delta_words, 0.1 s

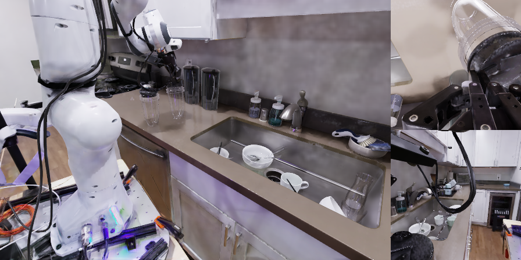R -100 243 1047, 27 92 29, -61 -6 79, 7. Camera 480, -1 47 88, 100 1 0

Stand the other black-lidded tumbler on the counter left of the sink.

R left 3 down 2 away 7 tipaway 1 close 7
